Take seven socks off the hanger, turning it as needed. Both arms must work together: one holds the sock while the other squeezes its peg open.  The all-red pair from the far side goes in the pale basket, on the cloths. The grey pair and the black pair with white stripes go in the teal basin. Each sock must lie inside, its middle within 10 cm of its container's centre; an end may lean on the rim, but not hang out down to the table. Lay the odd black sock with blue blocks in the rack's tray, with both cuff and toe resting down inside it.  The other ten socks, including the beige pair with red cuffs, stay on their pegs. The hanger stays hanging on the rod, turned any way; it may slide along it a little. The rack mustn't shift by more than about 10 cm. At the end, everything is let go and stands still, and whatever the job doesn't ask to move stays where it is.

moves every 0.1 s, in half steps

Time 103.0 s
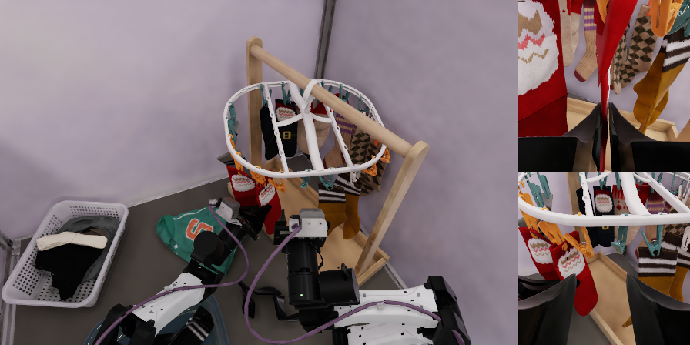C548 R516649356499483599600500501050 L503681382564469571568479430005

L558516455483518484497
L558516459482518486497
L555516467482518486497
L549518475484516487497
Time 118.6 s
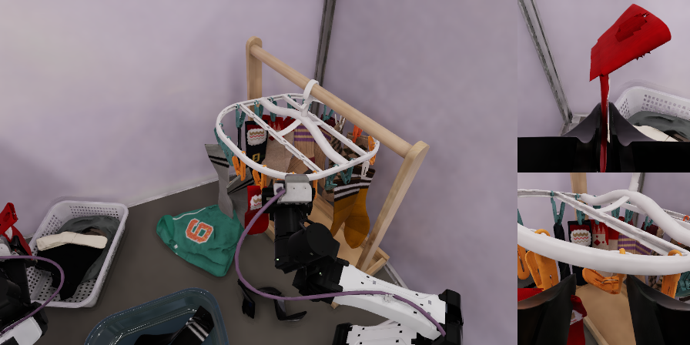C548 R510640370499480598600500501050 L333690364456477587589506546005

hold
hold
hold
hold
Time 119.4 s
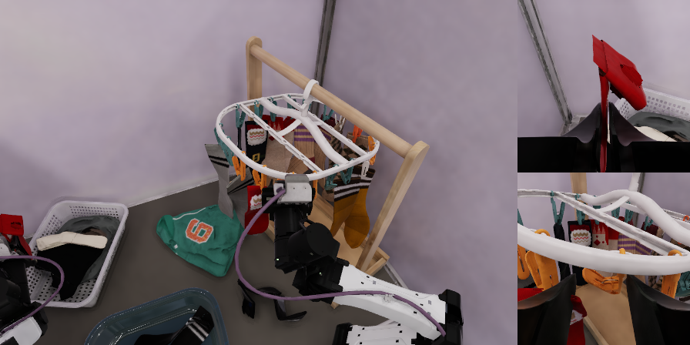C548 R510640370499480598600500501050 L333689364456477587589506546005

hold
hold
hold
hold
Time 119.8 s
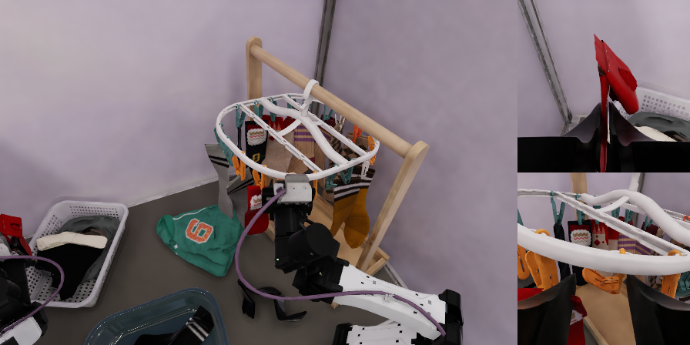C548 R510640370499480598600500501050 L333689364456477587589506546005

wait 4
L508530506490502509497
L513560510479504515497
L513564510476502516497
L516586513466504518497
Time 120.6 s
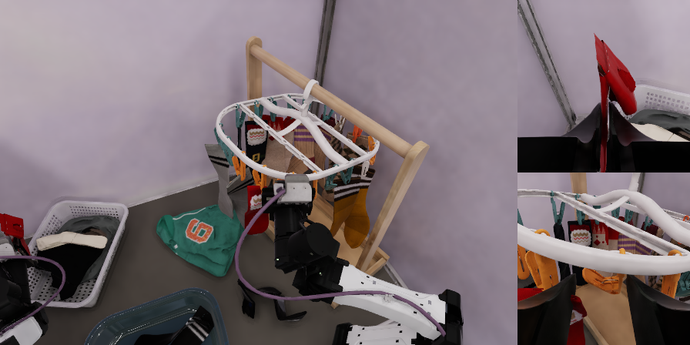C548 R510640370499480598600500501050 L333691364458477588588513545005

L525600517457504521497
L535606521449506524497
L541612526442508525497
L542614524437508526497
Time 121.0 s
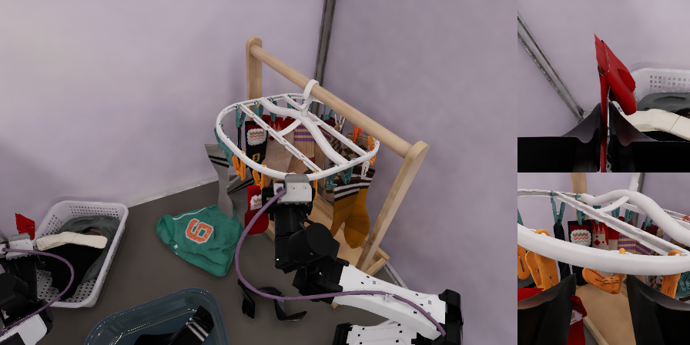C548 R510640370499480598600500501050 L336697367463486592586532540005

L538612523435508525497
L535604519437506526497
L535592521438506528497
L533584520440506529497
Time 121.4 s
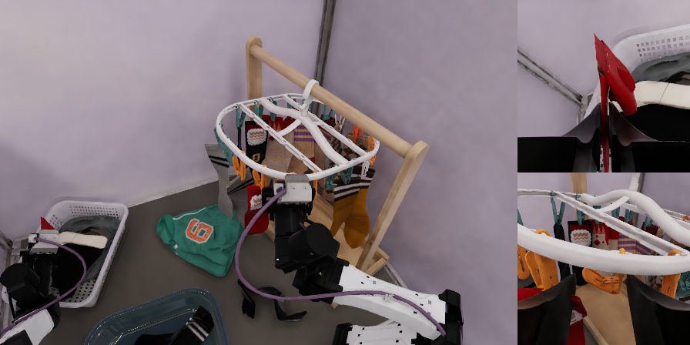C548 R510640370499480598600500501050 L342707371467505594582551525005

L531582519439506531497
L528586516439504531497
L527592513437504530497
L518584503450502520497
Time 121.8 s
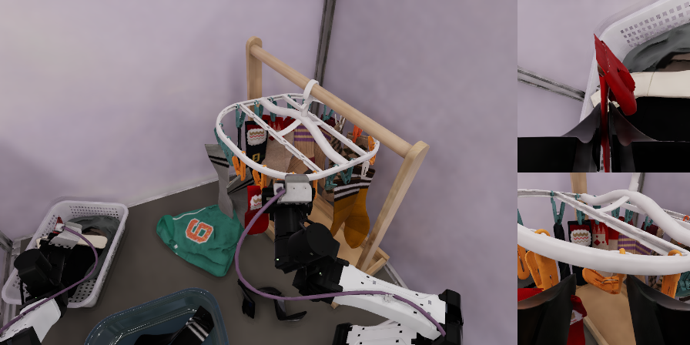C548 R510640370499480598600500501050 L346712375469520593574567510005

L519580501451500519497
L516572498456500518497
L518564503457500519497
L519556501466502514497
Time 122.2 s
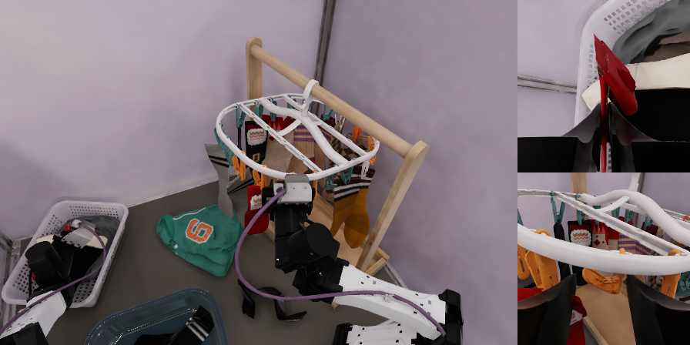C548 R510640370499480598600500501050 L349717377468531590568574498005

L516554498468500510497
L514552497470500509497
L515548500469500511497
L518548503469502511497
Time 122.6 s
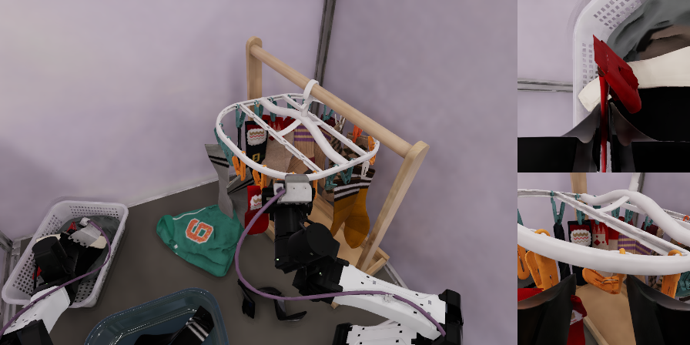C548 R510640370499480598600500501050 L350719378467537587564577492005

L521550502469502511497
L518548499472502510497
L513546495475500507497
L510540491481500505497
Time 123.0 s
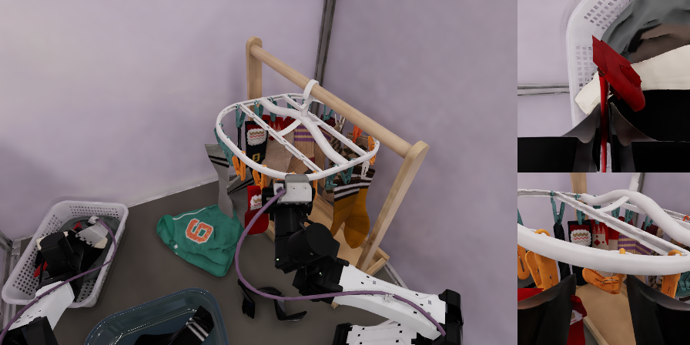C548 R510640370499480598600500501050 L352721379466541585560578486005

L506536492484498502497
L506534492487500501497
L508534492487500501497
L509530495489500500497
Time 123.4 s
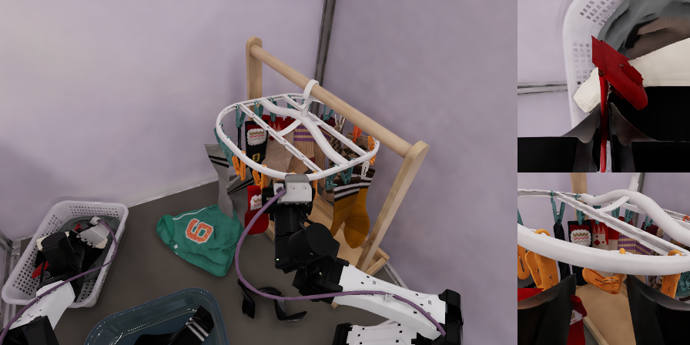C548 R510640370499480598600500501050 L351722378465543583559579483005

L508526497492500499497
L506520496493500497497
L506516496495500496497
L506514496495500496497
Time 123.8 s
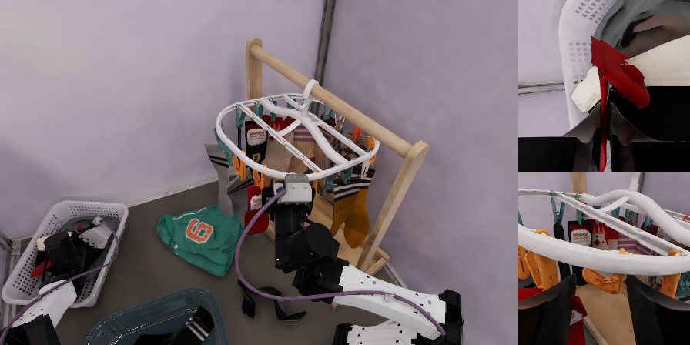C548 R510640370499480598600500501050 L352723378464545582558579482005

L506514496
L503512497
L503512497
L503510497
L503510497
L503510497
L503510499
L503508499
L503508499
L503508499
L503508499
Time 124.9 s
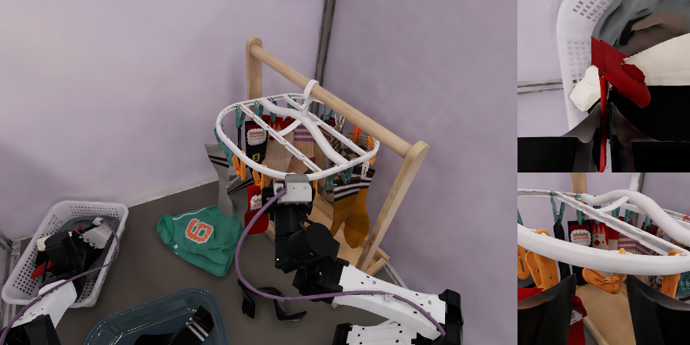C548 R510640370499480598600500501050 L352724378464546581559579482005

L503508499
L503506499
L501506498
L501506498
L503506499
L501506498
L501506498
L501504498
L501506498
L503504499
L503504499
L501504498
L501504498
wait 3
L501502498500502500521
L501502498500502500521
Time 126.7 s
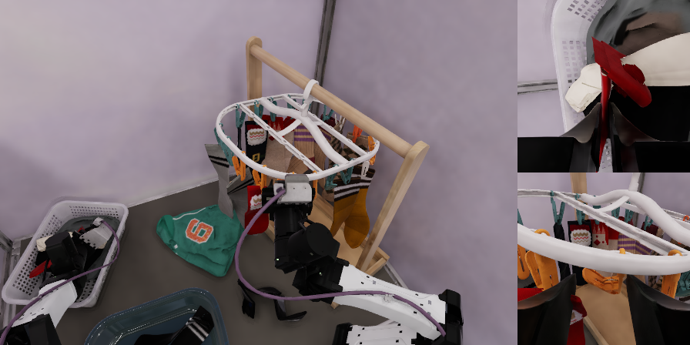C548 R510640370499480598600500501050 L353727378466549580561576479015

L498498499502500501518
L491468507510500508500
L488462508511498511500
L488462508511500511500
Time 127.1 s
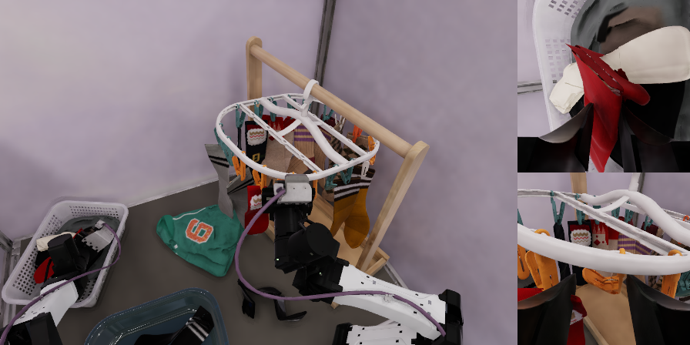C548 R510640370499480598600500501050 L354730377468551579563574477024

L490464509511500511500
L499446487509498510500
L508428464510498508500
L516402452509504499500
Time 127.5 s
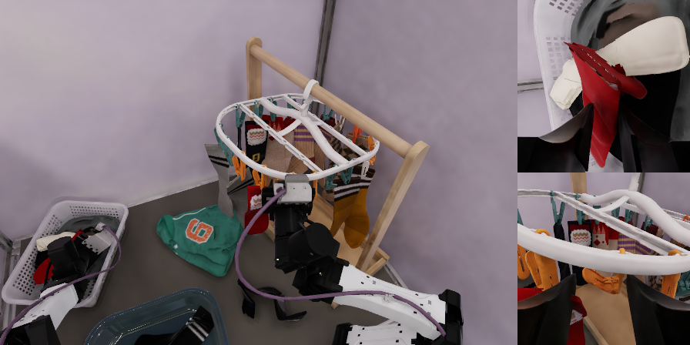C548 R510640370499480598600500501050 L355728374467551580562575477024

L516372450512510492500
L511360470513518479500
L509370478509526467500
L511388485505530457500
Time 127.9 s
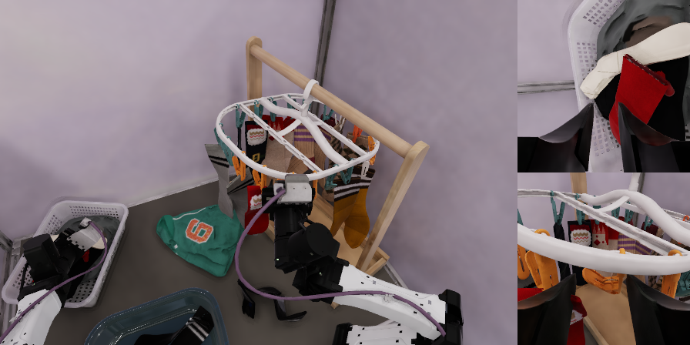C548 R510640370499480598600500501050 L356709370477547585565572478024

L528396486505534452500
L565414479503536451500
L592424471503536451500
L584438475504530460500
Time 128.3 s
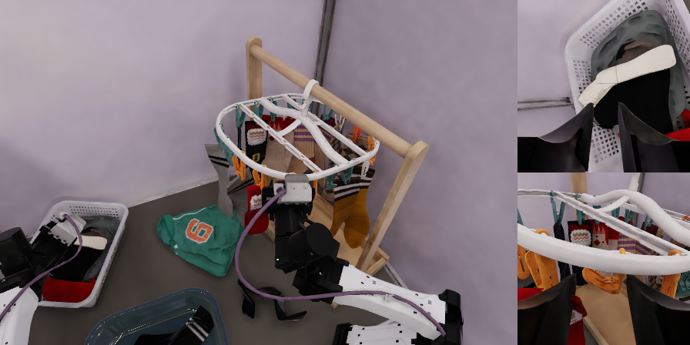C548 R510640370499480598600500501050 L361700368499548588575558469024

L590444472505526463500
L591446475506524466500
L600446473508524466500
L611450468508526466500
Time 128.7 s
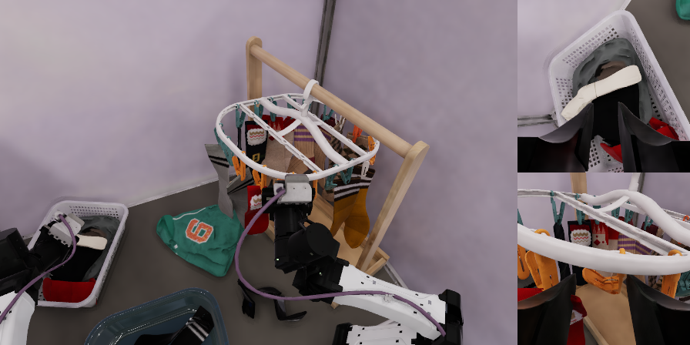C548 R510640370499480598600500501050 L371694366515544589579548463024

L620460468504526465500
L618468467502526464500
L586476475501520472500
L583478474502520470500
